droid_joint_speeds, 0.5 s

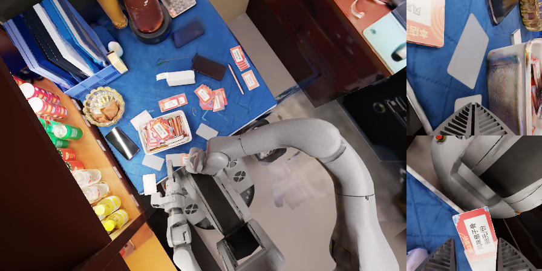R joints 10 -29 -119 -103 -51 39 36, 455 -11 40, 17 17 -97, -67 75 2, 55. L joints 112 0 6 -121 -87 17 38, 495 80 17, 76 -29 -58, 53 -24 82, 0. Camera 432 -63 1080, 8 -6 -100, -56 -83 0

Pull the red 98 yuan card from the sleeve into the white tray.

[-0.03, -0.05, 0.04, -0.06, -0.66, 0.19, -0.46, 0.52, 0.00, 0.00, 0.00, 0.00, 0.00, 0.00, -0.01, 0.98]
